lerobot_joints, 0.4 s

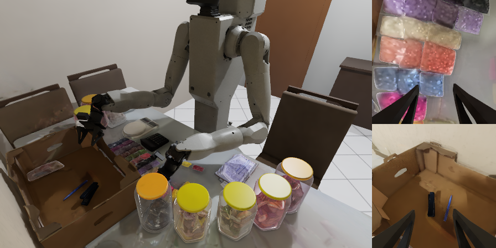R joints -23 -6 2 86 15 -43 42, 766 -152 238, 73 47 -50, 54 -84 0, 58. L joints 15 23 -25 -90 -40 32 82, 552 122 44, 5 -37 -93, -98 -17 1, 55. Camera 1000 658 828, -62 -55 -57, -67 75 0
{"right_j1.pos": -23.0, "right_j2.pos": -5.9, "right_j3.pos": 1.9, "right_j4.pos": 85.8, "right_j5.pos": 14.6, "right_j6.pos": -43.0, "right_j7.pos": 42.3, "right_grip.pos": 65, "left_j1.pos": 15.3, "left_j2.pos": 23.4, "left_j3.pos": -24.7, "left_j4.pos": -89.8, "left_j5.pos": -40.0, "left_j6.pos": 31.9, "left_j7.pos": 81.7, "left_grip.pos": 61}

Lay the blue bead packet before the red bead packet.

{"right_j1.pos": -23.0, "right_j2.pos": -5.9, "right_j3.pos": 1.9, "right_j4.pos": 85.8, "right_j5.pos": 14.6, "right_j6.pos": -43.0, "right_j7.pos": 42.3, "right_grip.pos": 66, "left_j1.pos": 14.4, "left_j2.pos": 22.8, "left_j3.pos": -24.4, "left_j4.pos": -87.9, "left_j5.pos": -39.6, "left_j6.pos": 31.0, "left_j7.pos": 79.6, "left_grip.pos": 62}
